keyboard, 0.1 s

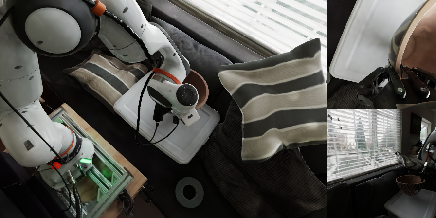R 66 794 386, -3 95 30, 19 -29 94, 14. Camera 1119, 0 89 45, 100 0 0

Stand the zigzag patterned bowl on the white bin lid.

> d1 s1 x14
